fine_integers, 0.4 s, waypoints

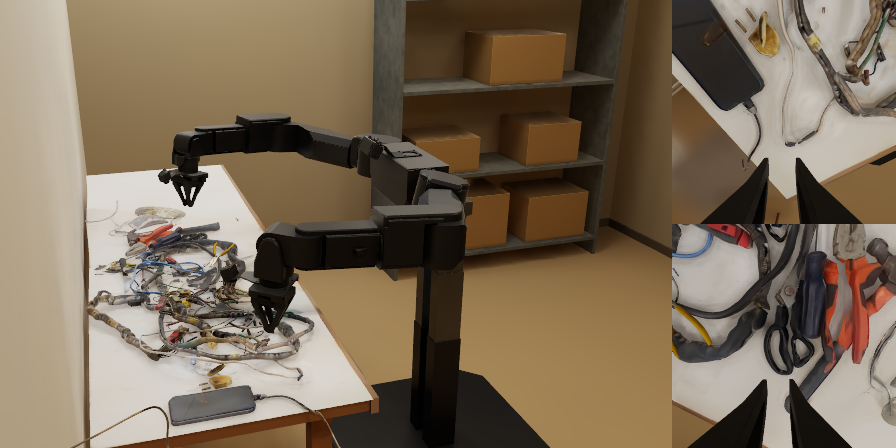R 642 -342 130, 7 6 -100, 62 -78 0, 17. L 583 475 138, 7 -5 -100, -55 -83 1, 21. Base. Camera 845 1707 798, -28 -90 -34, -95 30 0
64169,-34186,12975,-29366,-10210,-1367,1681,58263,47468,13825,29731,-8999,1269,2074,0,0,0

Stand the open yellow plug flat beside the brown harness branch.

64161,-34203,12985,-29364,-10196,-1372,1753,58259,47441,13844,29731,-8999,1269,2129,1992,1,0
